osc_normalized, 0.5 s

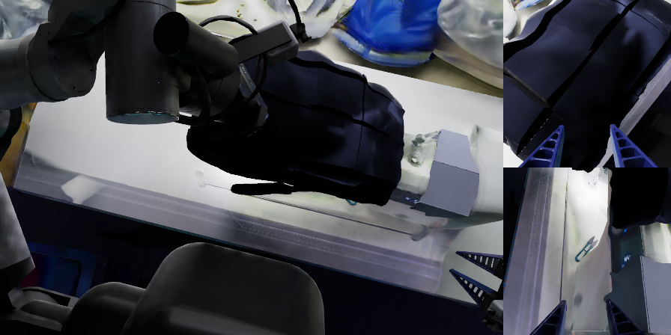R 255 -385 250, 35 74 -57, 85 1 53, 35. L 387 17 450, 32 -37 -87, -76 -65 0, 41. Camera 121 -33 1070, 26 6 -96, 23 -97 1

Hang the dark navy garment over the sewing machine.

[0.000, 0.000, 0.000, 0.000, 0.000, 0.000, 0.32, -0.002, 0.002, 0.001, 0.000, 0.000, 0.000, 0.19]
